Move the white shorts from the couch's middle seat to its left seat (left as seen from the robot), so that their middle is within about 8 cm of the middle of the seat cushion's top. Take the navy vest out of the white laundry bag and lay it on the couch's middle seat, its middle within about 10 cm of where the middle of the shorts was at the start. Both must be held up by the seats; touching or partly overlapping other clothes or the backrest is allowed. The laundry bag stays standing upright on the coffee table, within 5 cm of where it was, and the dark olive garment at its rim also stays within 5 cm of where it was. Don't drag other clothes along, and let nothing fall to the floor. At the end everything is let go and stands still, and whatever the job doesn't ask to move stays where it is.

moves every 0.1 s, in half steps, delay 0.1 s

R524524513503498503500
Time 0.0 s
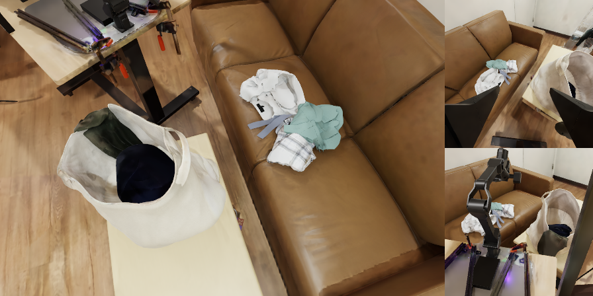C563 R469594411558565451435501424087

R549546526505496505500
R574572539508494508500
R585580544508492510500
R593588548509490511500
R595590549509492511500
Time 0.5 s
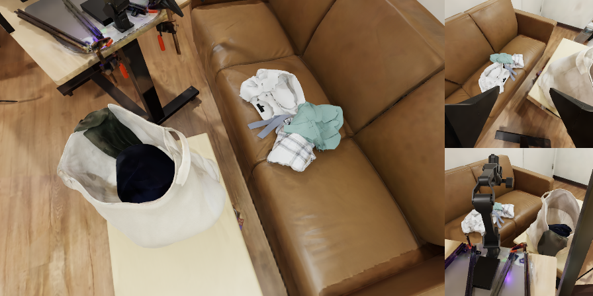C563 R485609420556571458439501421086

R595590549508492510500
R593588548508492510500
R595586549508492510500
R593588548507492512500
R590592549507492512500
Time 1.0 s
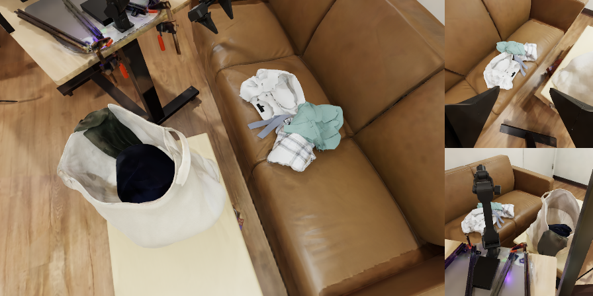C563 R508632432551579467445501417086

R586596550508490510500
R576602550508490510500
R570608548508490510500
R556616546507490512500
R545620548506492510500
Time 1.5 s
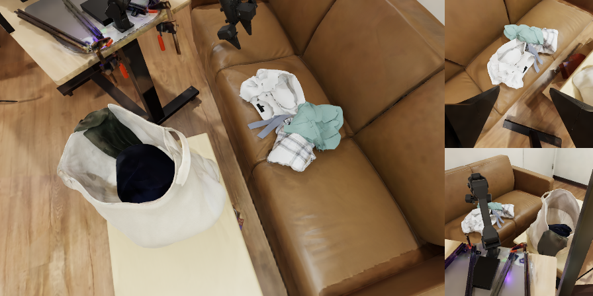C563 R527659445545586477452501412086

R530620543504492509500
R522616541504490507500
R518596534504492507500
R513580526503494505500
R508544515
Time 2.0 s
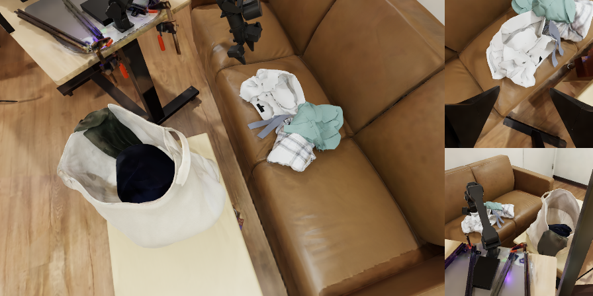C563 R532685455540590483458501409086

R503514503
hold
R502498499
hold
hold
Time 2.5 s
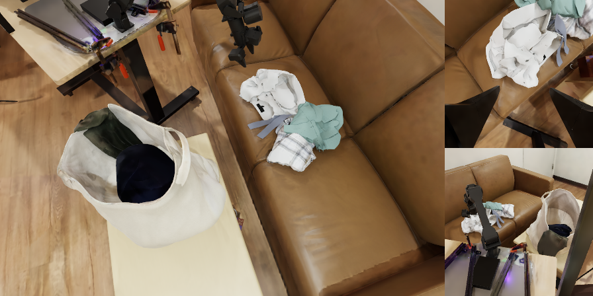C563 R533691457539591484459501409086

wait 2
R513526491499502502481
R524556488501502502482
R534590482503502505468
R539610479503502505483
R532602482501502502477
R520592489
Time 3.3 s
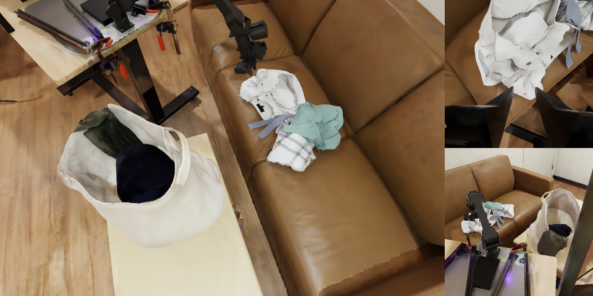C563 R540709453537592484458502409038

R509578496
R507568496
R504554499
R504544499
R502524501
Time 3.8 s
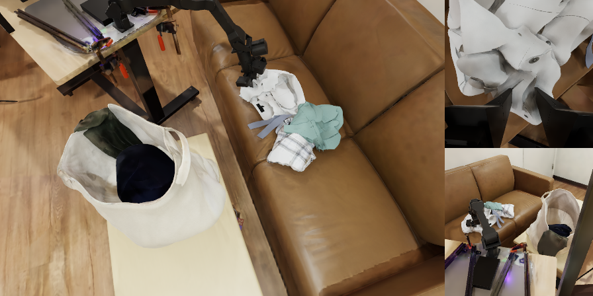C563 R542725452536592484457501410035

R498512499
R494508500
R494508500
R494508500
R494508500
R494506500
R496504499
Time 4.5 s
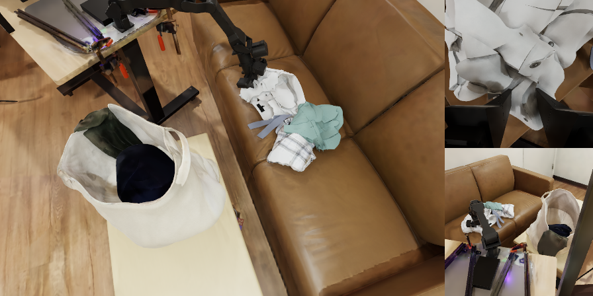C563 R544727452538591484458502409035

hold
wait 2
R499504502
R499506502
R500504500
R500504500
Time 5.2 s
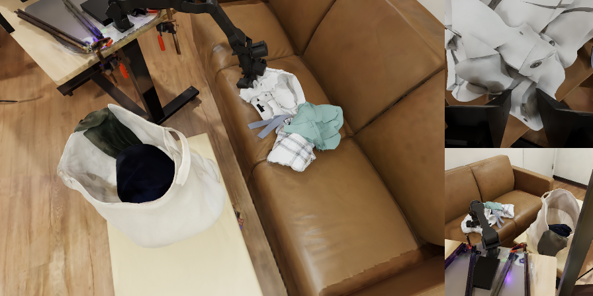C563 R543728452537591484458502409035

R500506500499502502465
R500504500500502500465
R498506499500500500478
R496512501502500501489
R498508499501500502489
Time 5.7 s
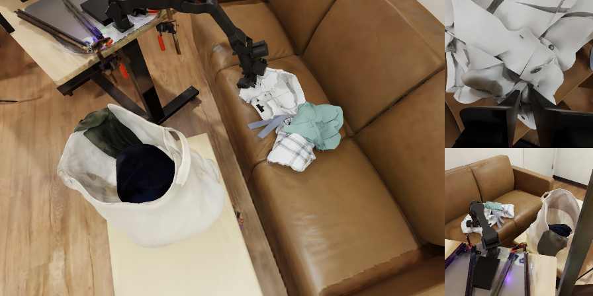C563 R544728452538591483457501410012

R496506499499500502489
R496506499
R496508501
R498506501
R496506499
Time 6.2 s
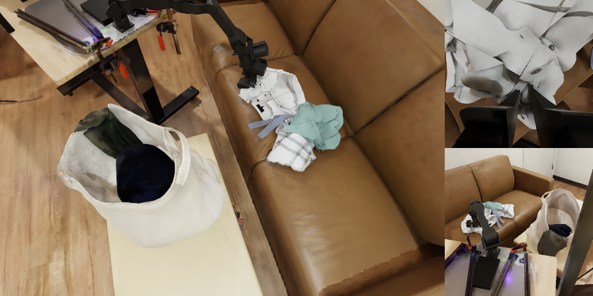C563 R544728452537591484457501410012

R496506499
R496508501
R496506499
R496506499
R496508499
R498506501
R496506499
R496506499
R503474503501502498490
R509442505
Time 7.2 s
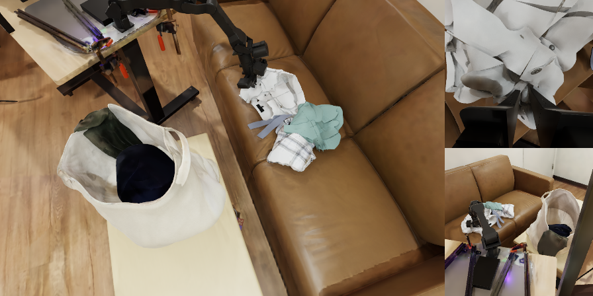C563 R544728452537591484458501409012

R518404509499500496490
R532372511496500491494
R538356521495496488494
R537354531495492488494
R533364553495482488494
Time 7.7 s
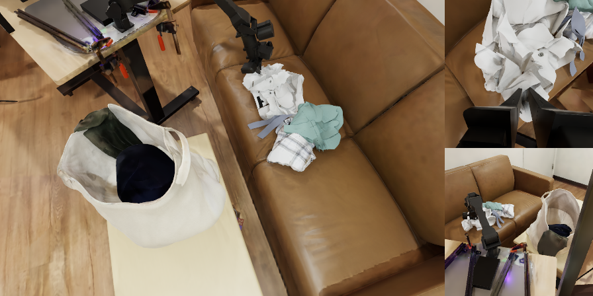C563 R548704455540590483459501409007

R533374569493474488494
R530386589491466487494
R528394603490460485494
R527404615490456483494
R523412620492452483494
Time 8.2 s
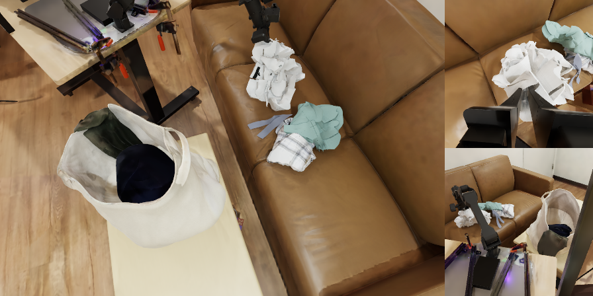C563 R555677476551585489484497401007

R518420625492452483494
R514426630493452481494
R509436635495452482494
R506442638496452482494
R498452638498454483494
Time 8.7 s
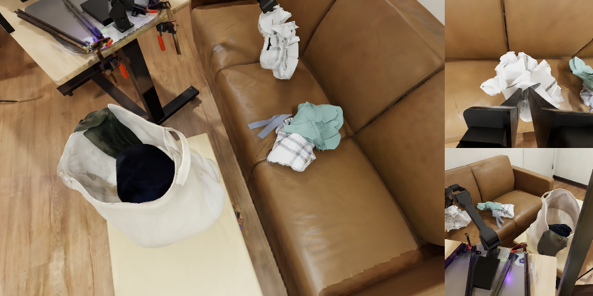C563 R557664505561579506522491403007

R491462641499456481494
R484476643498456483494
R480482642500458484494
R477488637502462486494
R474488632504464486494
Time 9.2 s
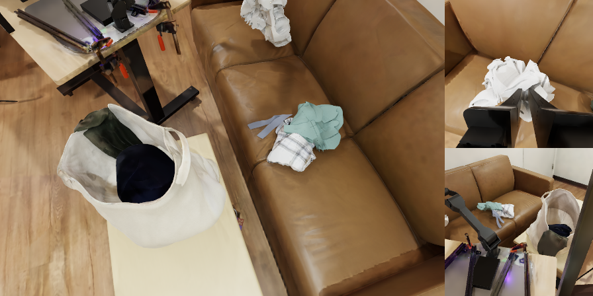C563 R552659544562572532559485420007

R472494617503470488494
R470496604505474489494
R468500587505482491494
R468502578504484493494
R468506570506488493494
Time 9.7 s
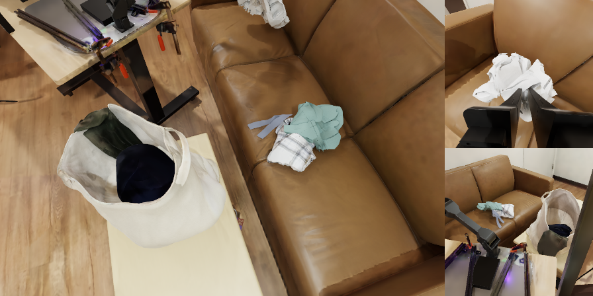C563 R543663569557567547574483435007

R469504566506488493494
R472516557505490495494
R474528551505492497494
R483548533502496501494
R491560518
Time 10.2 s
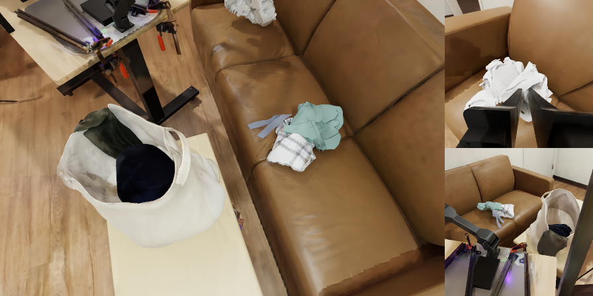C563 R535671583554565553579482442007

R493568502497500503494
R493570494496502505494
R487572488495502509494
R481574485493502511494
R477578479490502514494
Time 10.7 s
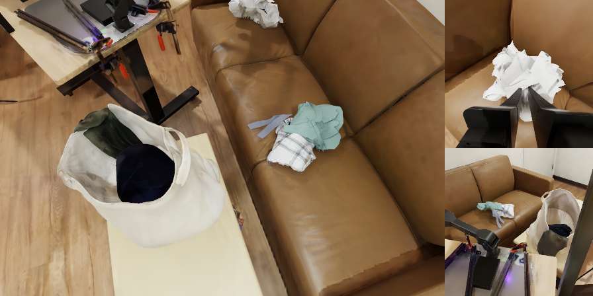C563 R532689582551570551580484442007

R473578478489502516494
R471578476489504516494
R471578476488504515494
R471574478488504515494
R474568481490504514494
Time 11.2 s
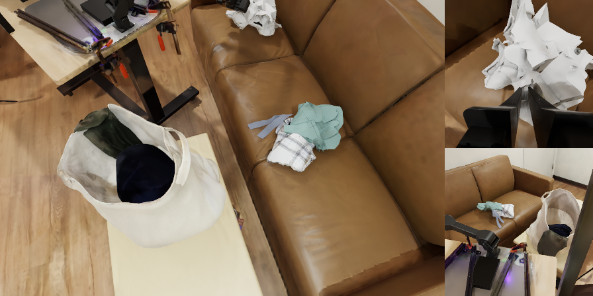C563 R524711575541581542580490441007

R481550486493502511494
R488536491496502507494
R497514497498500501532
R502500501500500500532
R502498501500500500527
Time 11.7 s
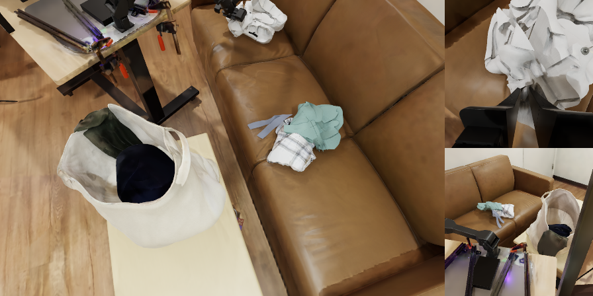C563 R519723571535587536580493440012

R503496503500500500505
R504496501
R504494501
hold
R502496501
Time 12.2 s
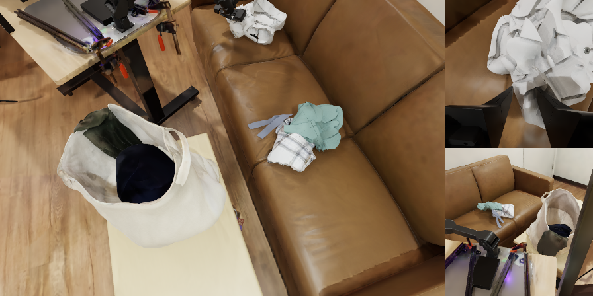C563 R518723571534587535580493441039

hold
hold
hold
R501498502
hold
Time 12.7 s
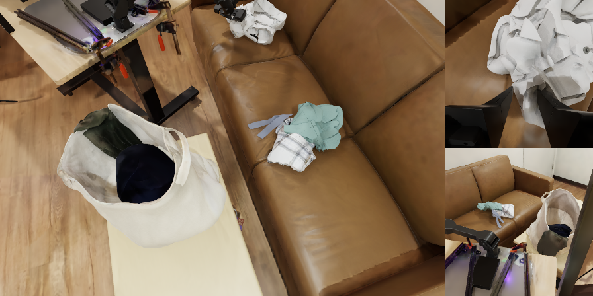C563 R518723571534587535580493441039

hold
hold
hold
hold
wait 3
R491468494
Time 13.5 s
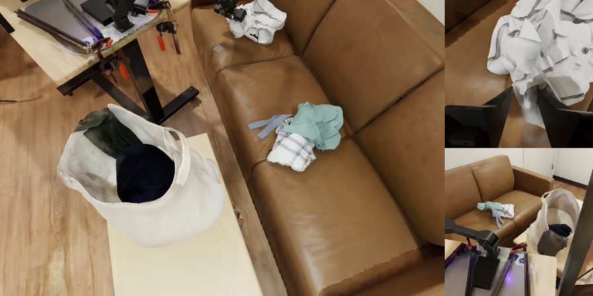C563 R518723571534587535580493441039

R485436486
R474400472501502498500
R473378464
R476378437502510499505
R482390414502516499505
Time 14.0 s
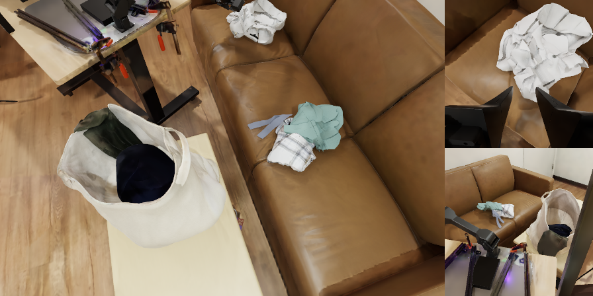C563 R514706567534587535580493440039

R488410391503522497500
R494428376503528497500
R496434370503530497500
R497434368503530497500
R498434371502530494500
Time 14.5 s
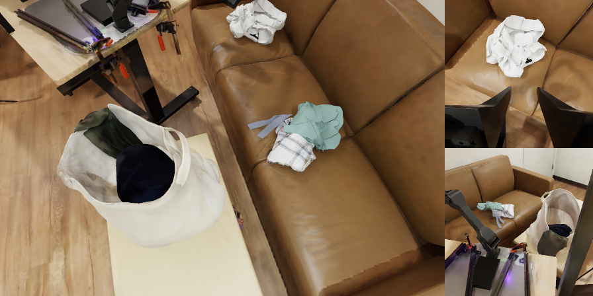C563 R512681537544585529564493424043

R498436371502530494500
R496436370501530496500
R492438369501532496500
R486438368501532496500
R480440368501534496500
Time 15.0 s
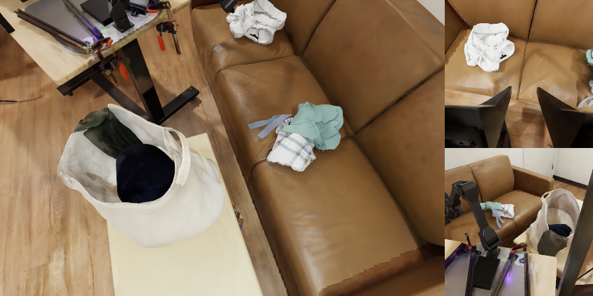C563 R512664504554583516541491409043

R473442370501534496507
R469442369501534496507
R462446372501534498510
R456448372501536498505
R452450373498536499510
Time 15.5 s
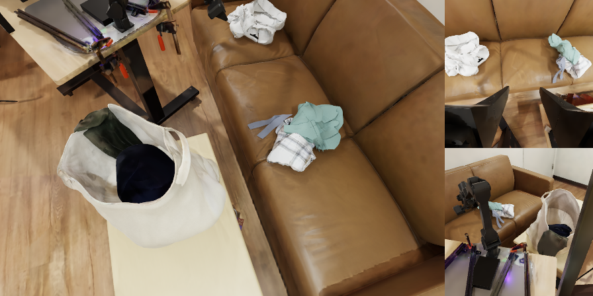C563 R505649471559581500512491401055

R452448373498536499506
R450448372499536498510
R450448372499536498505
R448450372498536499510
R450448372500536500506
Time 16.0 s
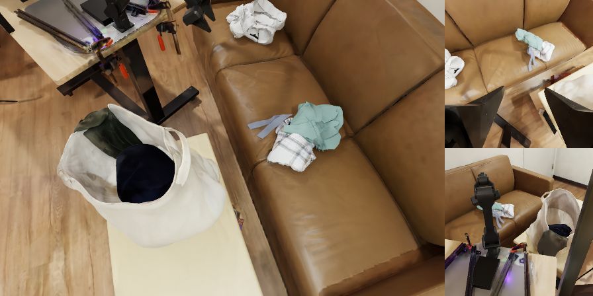C563 R493637439557580480480490403070

R447452374501536498509
R445456373499534498500
R441464374498530499507
R437468373498528499500
R433478374500524500505
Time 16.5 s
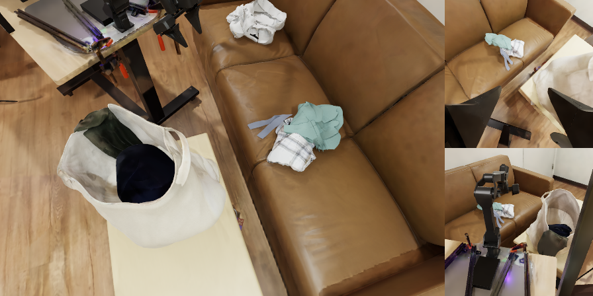C563 R480626406549579464452489413082

R433484374500522500500
R428490375500520500500
R425498378500518500500
R424502378500516500500
R422504377500516500500
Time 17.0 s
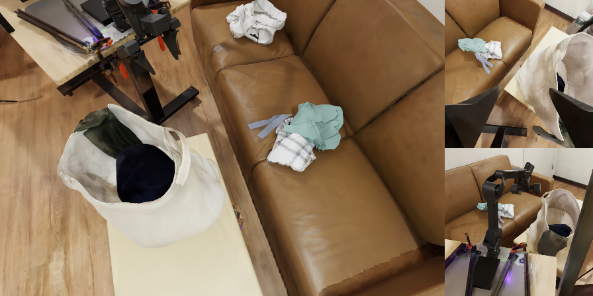C563 R462624375542579456437490423085

R421506379500516500500
R421506379500514500500
R418514382500512500500
R415520386502512501500
R415536400505512504500
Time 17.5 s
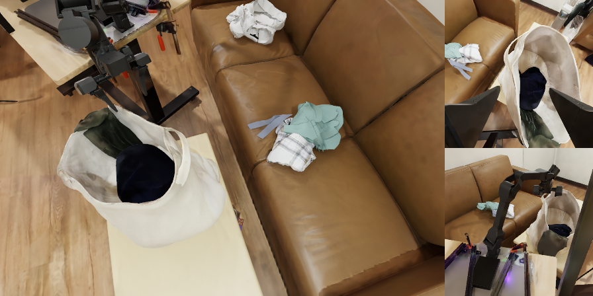C563 R442627344536580451428490431085

R416546413507510506500
R427546432507506504500
R437540443505504504500
R467522470
R492506492
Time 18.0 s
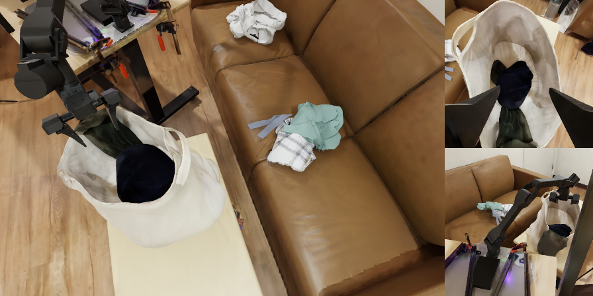C563 R423637326530583453424491436085

hold
hold
hold
hold
R498536501504494499494
R497572503511488499494
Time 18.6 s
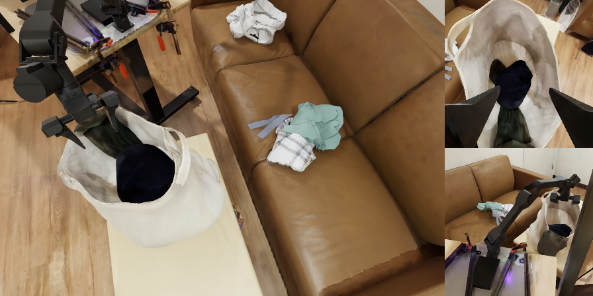C563 R423638325530584454424491436085

R492614506516482500485
R491636510520478501491
R497642510518478503485
R506640510516480502500
R521628508512488503492
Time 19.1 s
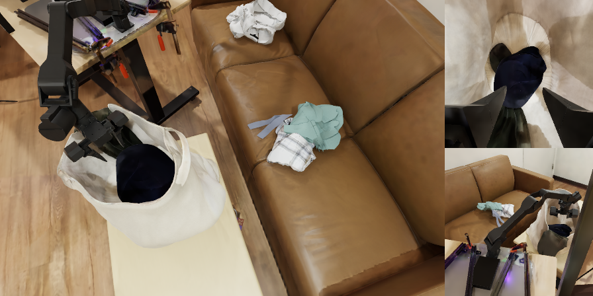C563 R422665328535589470434501425062

R534616505507492504500
R543606503505496505500
R545600502
R531582502
R522566504
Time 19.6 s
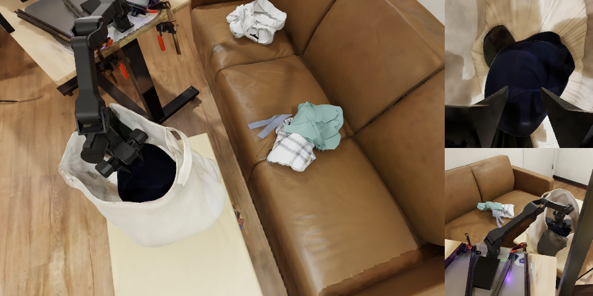C563 R430696330534591478439503421054

R512550501
R508542500
R504526501
R501514504
R500510506
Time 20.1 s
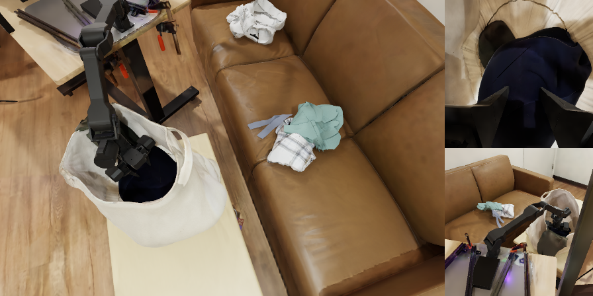C563 R433703329534591477440502420053

R501510504
R500510506
R500510506
R500512506
R500512506
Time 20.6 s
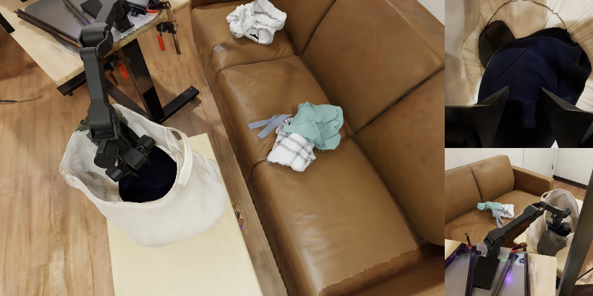C563 R433703329534591476440502420053

R500514506
R500516506
R500518508
R500516506
R500518506504500501460
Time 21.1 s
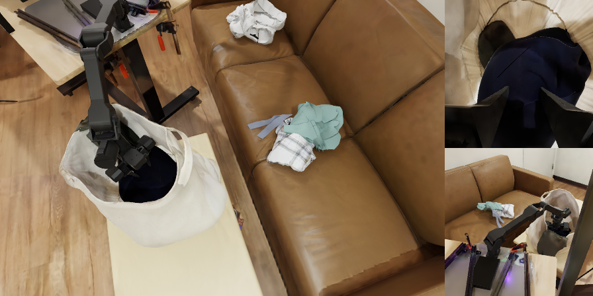C563 R433704329534591476440502420053

R500520506504500501460
R501522511504500501461
R501526513506500502482
R499528512506500502492
R499524510504500501492
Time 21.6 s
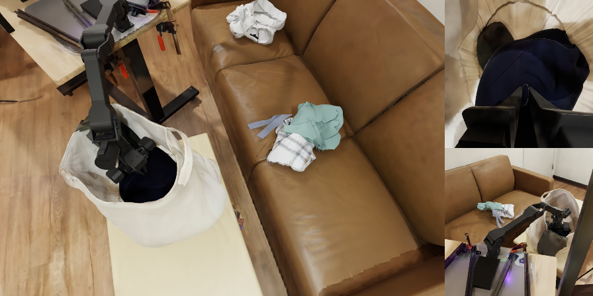C563 R433704328534591475439501420009

R499524512504500501492
R499522512
R498520514
R498520514
R499520512
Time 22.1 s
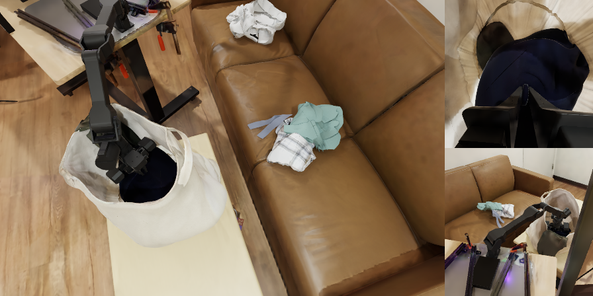C563 R433705328534590475439501421008

R501520513506500500493
R499520512
R499520512
R500520515
R501518513
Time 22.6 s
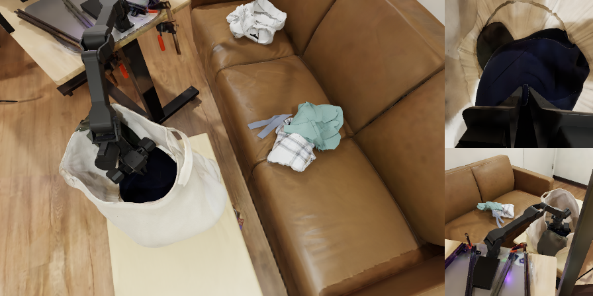C563 R433705328535590475439502421008

R501520513
R494492513501494504493
R490462514498488508493
R484442514495484511493
R481430507493484511493
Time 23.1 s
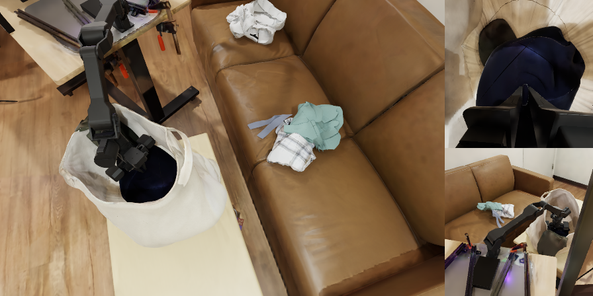C563 R432702330533592477444500417008

R479416501489482511493
R482408499486480513493
R481406501486478513493
R479404501486478513493
R481398501487480511493
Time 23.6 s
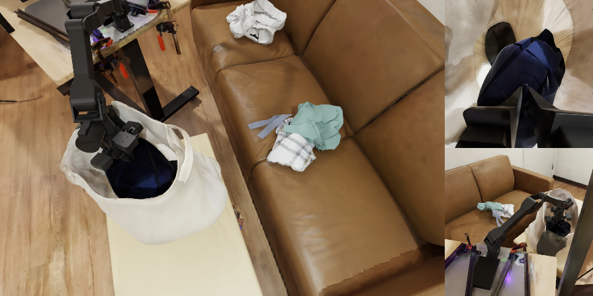C563 R427681331528592473459486410008

R482396499487482509493
R490390499486488505493
R496386499485492500493
R498382499485494496493
R502382501484494491493
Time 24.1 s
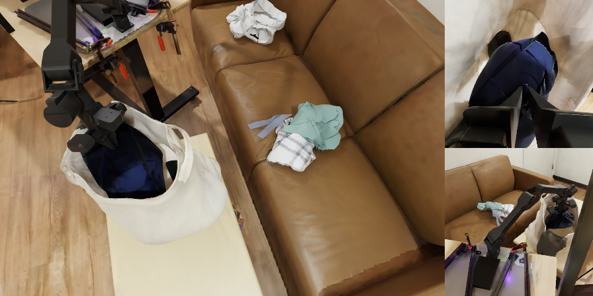C563 R424655330527590466470474408008

R499378502478492490493
R500376506476492489493
R498374514476492489493
R498374522476492489493
R494382546483494493493
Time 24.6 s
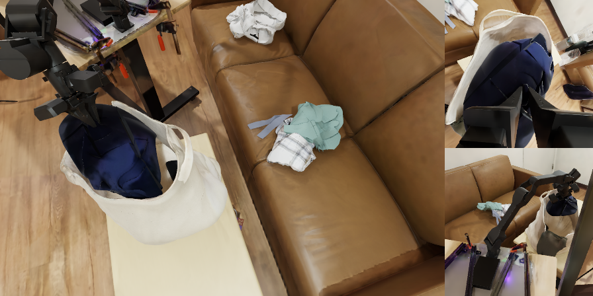C563 R424624331537579452473460413008

R491390564490496497493
R488404565
R490416559496500499493
R495454534
R499484512
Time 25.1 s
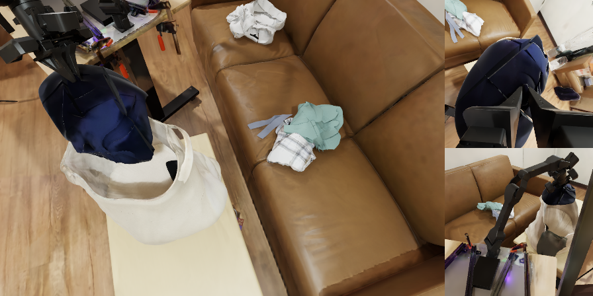C563 R422600345540575447474454415008

hold
hold
hold
hold
hold
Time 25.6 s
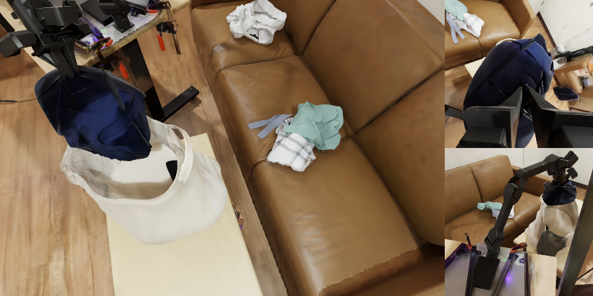C563 R422599345540575447474454415008

hold
hold
hold
hold
hold
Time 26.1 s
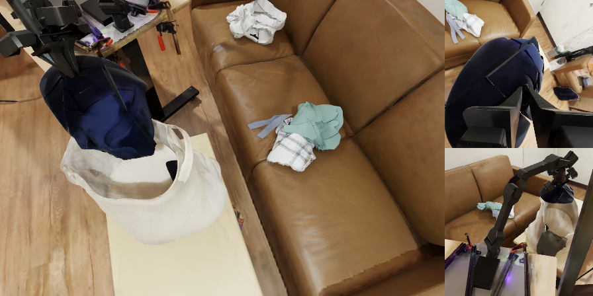C563 R422599345540575447474454415008

hold
hold
hold
hold
hold
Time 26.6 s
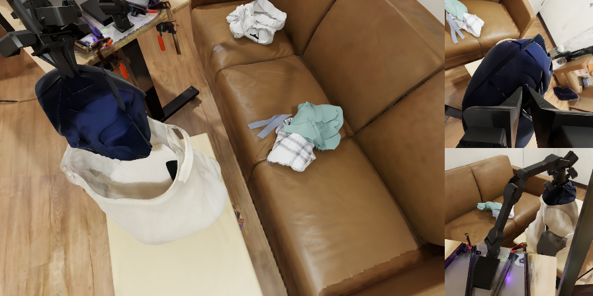C563 R422599345540575447474454415008

hold
hold
hold
hold
hold
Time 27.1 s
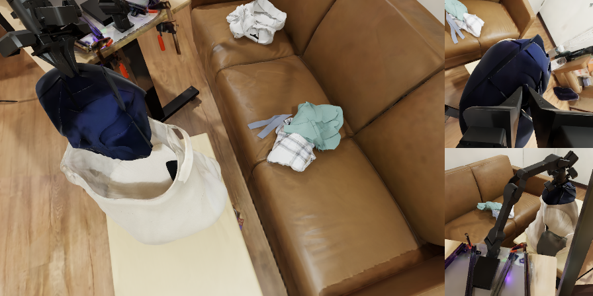C563 R422599345540575447474454415008

hold
hold
hold
hold
hold
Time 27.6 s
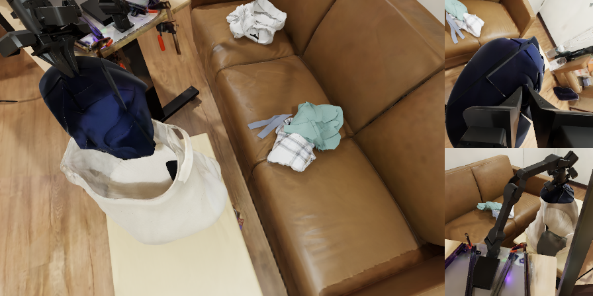C563 R422599345540575447474454415008

hold
hold
hold
hold
hold
